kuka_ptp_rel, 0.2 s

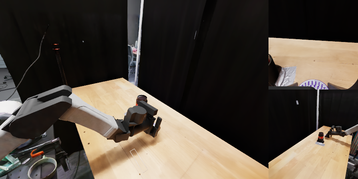R joints -6 144 95 34 -15 -5, 661 -26 36, 95 17 -25, 18 -98 1, 63. Camera 321 -329 480, 49 74 -47, 85 -53 5

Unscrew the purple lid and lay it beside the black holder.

PTP_REL {A1 -0.13, A2 0.87, A3 0.08, A4 0.77, A5 -0.26, A6 -0.14}
GRIP(57.5)
